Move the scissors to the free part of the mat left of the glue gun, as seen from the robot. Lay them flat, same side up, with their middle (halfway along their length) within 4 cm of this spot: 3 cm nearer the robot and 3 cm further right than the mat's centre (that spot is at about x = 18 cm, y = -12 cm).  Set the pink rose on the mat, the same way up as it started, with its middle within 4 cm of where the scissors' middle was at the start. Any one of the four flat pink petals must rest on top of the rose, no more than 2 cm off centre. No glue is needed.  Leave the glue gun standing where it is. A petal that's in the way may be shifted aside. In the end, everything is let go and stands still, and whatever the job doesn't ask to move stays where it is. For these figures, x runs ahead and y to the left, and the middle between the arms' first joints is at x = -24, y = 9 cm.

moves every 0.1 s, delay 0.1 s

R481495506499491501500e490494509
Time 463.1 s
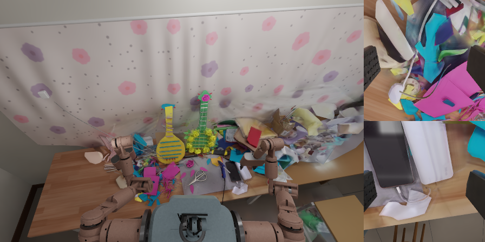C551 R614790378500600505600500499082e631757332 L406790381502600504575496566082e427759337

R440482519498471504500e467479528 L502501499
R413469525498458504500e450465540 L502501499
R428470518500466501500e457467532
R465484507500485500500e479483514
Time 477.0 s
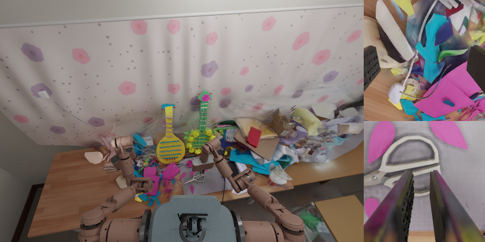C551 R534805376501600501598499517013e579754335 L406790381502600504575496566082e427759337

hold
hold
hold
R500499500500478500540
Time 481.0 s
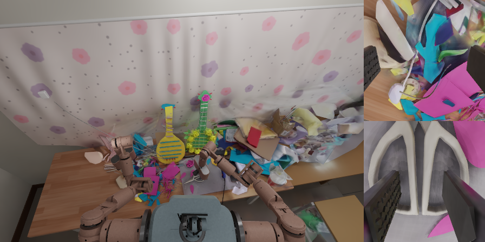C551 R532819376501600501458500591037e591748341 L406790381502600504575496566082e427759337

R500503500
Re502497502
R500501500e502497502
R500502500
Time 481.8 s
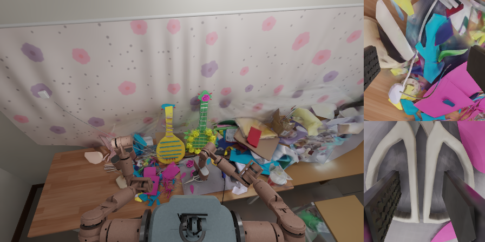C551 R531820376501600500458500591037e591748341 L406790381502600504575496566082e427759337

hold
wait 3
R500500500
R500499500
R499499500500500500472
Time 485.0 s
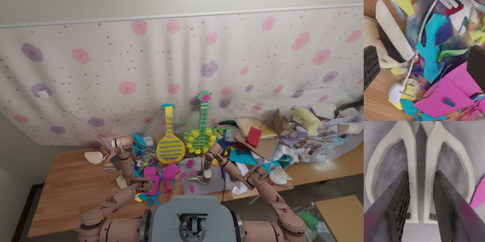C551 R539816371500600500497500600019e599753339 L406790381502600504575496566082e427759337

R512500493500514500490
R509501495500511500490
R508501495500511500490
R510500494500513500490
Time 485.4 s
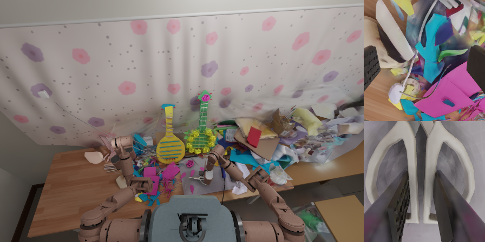C551 R543816368500600501515499599019e601757337 L406790381502600504575496566082e427759337

R510501494499511500490
R509501495499510500490
R508500495500511500490
R508500495500510500490
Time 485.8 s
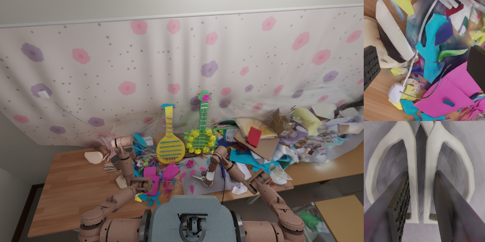C551 R547816366500600500532500595019e604759334 L406790381502600504575496566082e427759337

R507501495500508500490
R506501496500507500490
R506501497500507500490
R505500497500507500490
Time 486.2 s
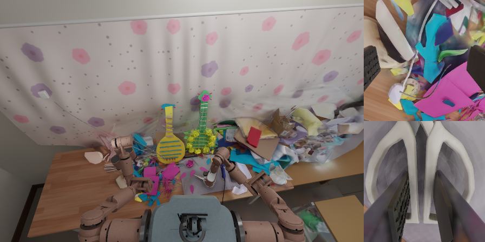C551 R549817365500600501543500590019e605761333 L406790381502600504575496566082e427759337

R504500497500506500490
R504500497500505500490
R504501497500504500490
R503501498500503500490
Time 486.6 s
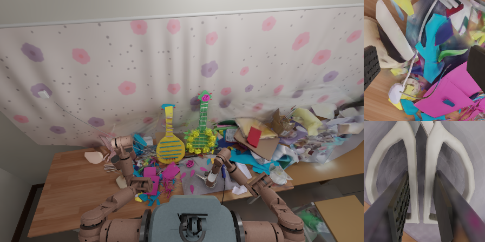C551 R551817363500600501552499586019e606763331 L406790381502600504575496566082e427759337

R503500498499503500490
R503500498499504500490
R502500499500504500490
R502500499
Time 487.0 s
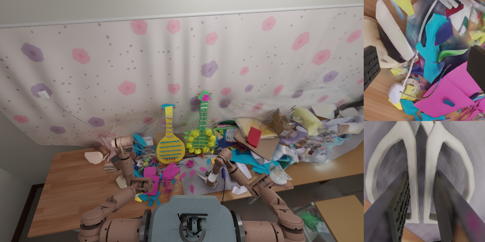C551 R553817363500600500556500583019e607763330 L406790381502600504575496566082e427759337

R502500498500502500490
R503500498500503500490
R503500499500503500490
R502500499500503500490
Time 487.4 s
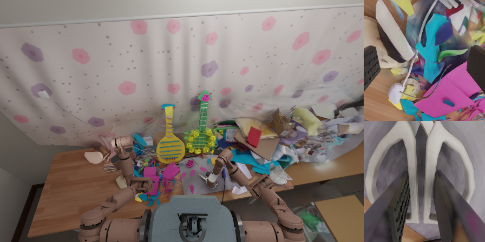C551 R553817362500600500559500581019e607764330 L406790381502600504575496566082e427759337

R502500498500503500490
R502500498500503500490
R502501499e505497502
R502501499500502500490e506497503
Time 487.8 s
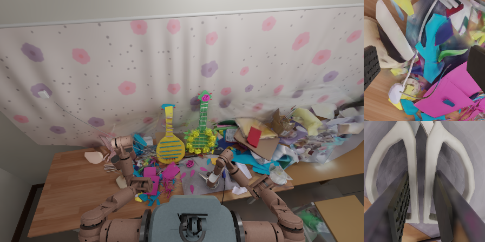C551 R554817361500600500563500578019e608765329 L406790381502600504575496566082e427759337

R503500499500503499490
R502499499
R500500500500522500490
R500500500500544501490
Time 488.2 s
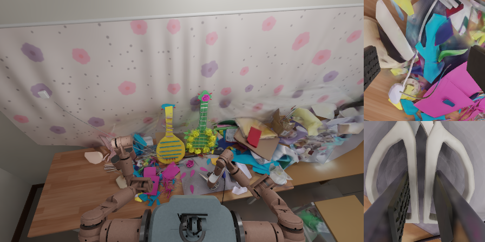C551 R556817361501600500571499571019e608765329 L406790381502600504575496566082e427759337

R499500499500548501490
R499501498500548500490
R498501498500548500490
R498500498499548501490
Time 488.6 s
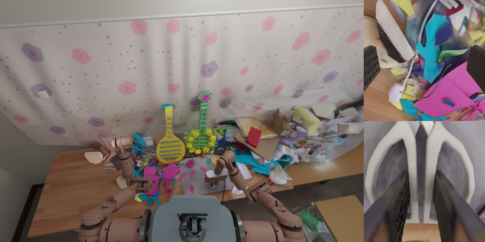C551 R556817362501600501599499515019e602769324 L406790381502600504575496566082e427759337

R498500498499526501490
R498501499500505500490e500500500
R500500500e504499502
hold
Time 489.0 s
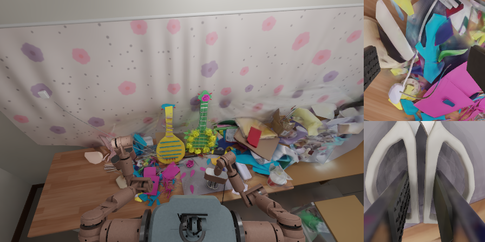C551 R555817360500600500596500473019e597772320 L406790381502600504575496566082e427759337

hold
hold
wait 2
R500505500
R500509500
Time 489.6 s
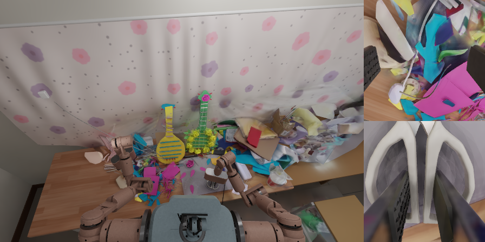C551 R555817361500600500596500473019e597772320 L406790381502600504575496566082e427759337

R500509499
R500508499
R500505500500500500515
R500501500500500500515
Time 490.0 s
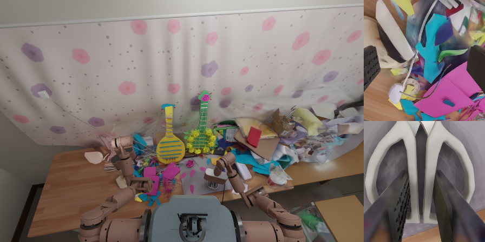C551 R555820361500600501596500473019e597773319 L406790381502600504575496566082e427759337

R500500500500500500507
hold
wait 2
R500494499
R500488499
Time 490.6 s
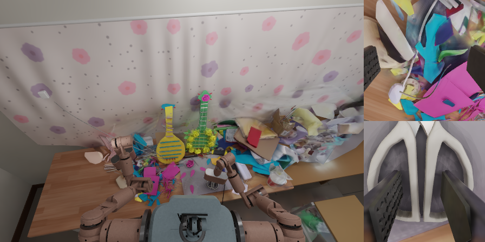C551 R555820361500600501596500473034e598773319 L406790381502600504575496566082e427759337

R500486501e504492511
R500490501e506493510
R500490501500499500540
R500488500500500500540
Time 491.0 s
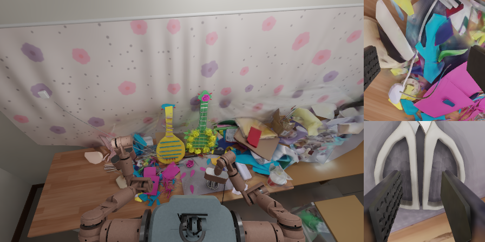C551 R555816361500600500596500472034e599771322 L406790381502600504575496566082e427759337

R500486501500500500523
R500492501500500500508
R499498501
hold
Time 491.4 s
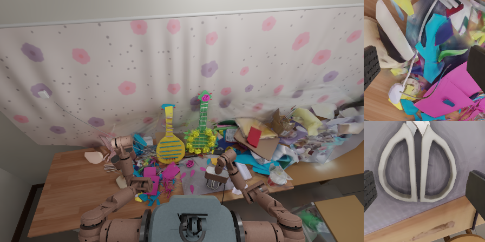C551 R556812361501600500596499473081e598769324 L406790381502600504575496566082e427759337

Re504498502
R497499503e499498502
R489497512501498502500e491495505
R477495523502497503500e486489511
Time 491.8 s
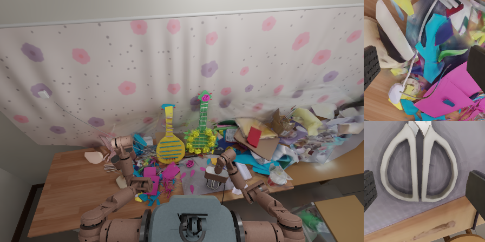C551 R555812361501600500596499473081e598769325 L406790381502600504575496566082e427759337

R467492532502496503500e480481518
R460489538503494503500e475475521
R455486541504493503500e472471521
R453484541505493503500e470467520
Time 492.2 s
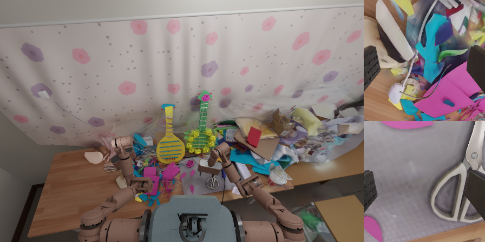C551 R543809374496600503598504479081e590762331 L406790381502600504575496566082e427759337

R454484538506493502500e471466518
R458485532505492501500e472466515
R462486528505492501500e474468512
R469487522505494500500e479472508
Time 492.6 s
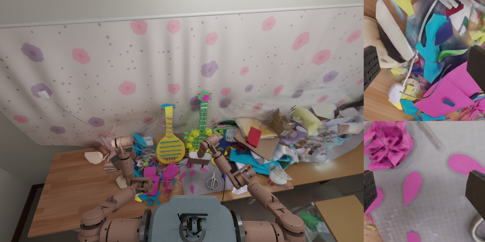C551 R523803391493599510599508493081e577747339 L406790381502600504575496566082e427759337

R477490515504496500500e484478506
R487494509502498500500e490486503
R495497503e495494501
hold
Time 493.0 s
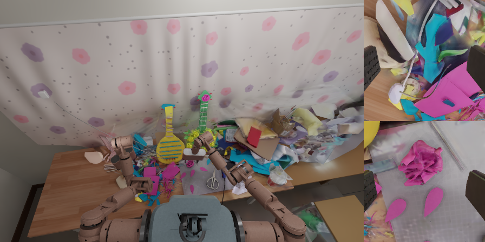C551 R516800396493599513600508499081e571740341 L406790381502600504575496566082e427759337

hold
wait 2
R500506502
R499512503
R499514503
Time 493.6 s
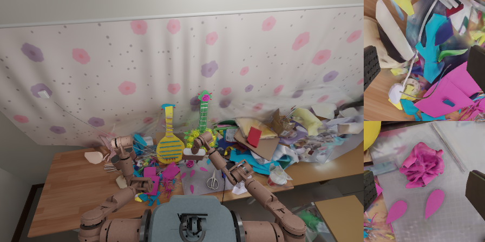C551 R515801398493599514600508499081e571740341 L406790381502600504575496566082e427759337

R499514503
R499514502
R499514502e504497503
R500510501e506496504
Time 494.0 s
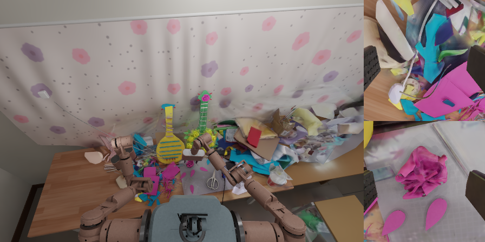C551 R514807398492599514600508499081e571740340 L406790381502600504575496566082e427759337

R501509502
R500512503
R499513501
R499511501
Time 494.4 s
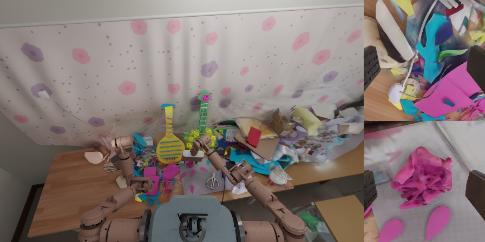C551 R515811400492599514600508499081e572740341 L406790381502600504575496566082e427759337

R499510501
R499509501
R500509501e502496503
R499508501e502496503
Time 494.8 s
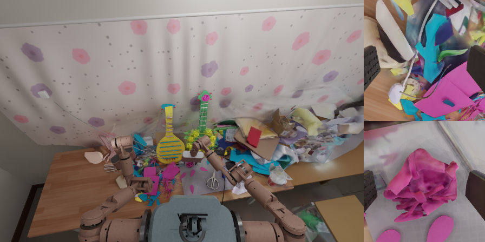C551 R514816400492599514600508499081e571740341 L406790381502600504575496566082e427759337

R501504501
R500501500500500500495
R500500500500500500495
R500500500500500500491
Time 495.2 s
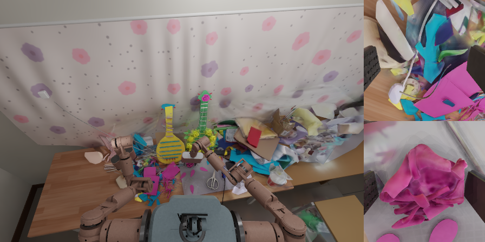C551 R514818400492599514600508499078e571740341 L406790381502600504575496566082e427759337

R501500500500500500491
R501500500500500500491
R500500500500500500491
R500500500500500500491
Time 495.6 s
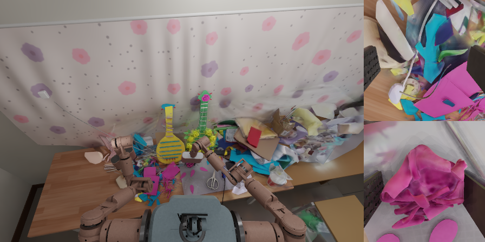C551 R514818400492599514600508499065e571740341 L406790381502600504575496566082e427759337

R500500500500500500491
R500500500500500500491
R500500500500500500491
R500500500500500500491
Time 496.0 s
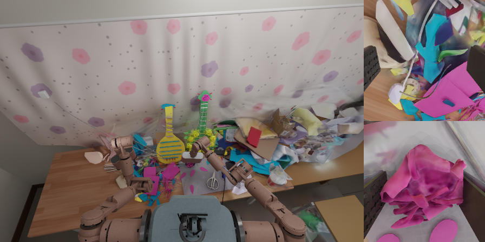C551 R514818400492599514600508499058e571740341 L406790381502600504575496566082e427759337

R500500500500500500495
R500500500500500500495
R500494500500500500495
R500488500500500500505
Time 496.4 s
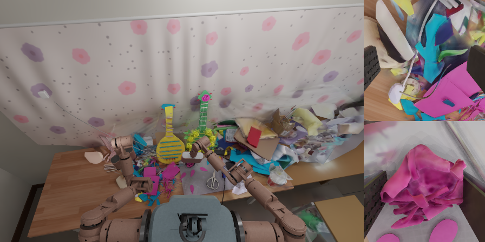C551 R514817400492599514600508499058e571739341 L406790381502600504575496566082e427759337

R500486501
R500486501
R500489500
R500495500
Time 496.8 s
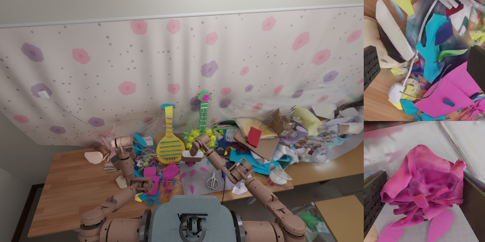C551 R514812400493599514600508499058e572738342 L406790381502600504575496566082e427759337

Re502496503
Re502496503
hold
hold
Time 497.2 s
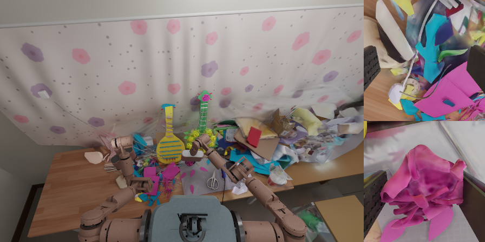C551 R514811400492599514600508499058e572737343 L406790381502600504575496566082e427759337

hold
R501500499e501501500
R502499496e505505499
R504499490e511511499
R506499483501499501500e516517497
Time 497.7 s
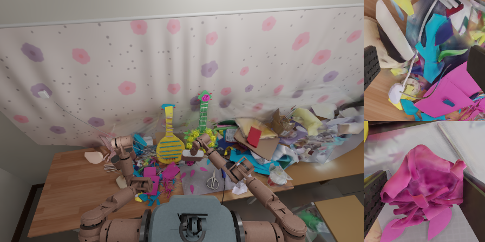C551 R514810399492599514600508499058e574738343 L406790381502600504575496566082e427759337

R508500477e521522495
R511501471500497500500e522523494
R513503465500496500500e523523493
R515504462500496500500e523523491
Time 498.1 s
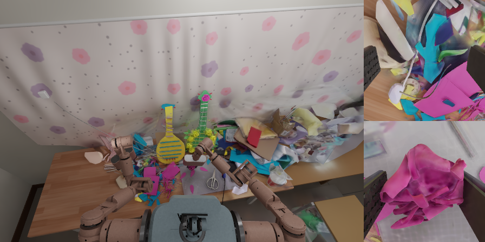C551 R517809389491598515600509502058e582746341 L406790381502600504575496566082e427759337

R516505462499496499500e521520491
R515505465499497499500e517516492
R512504471499497499500e514512493
R508503482e508507496
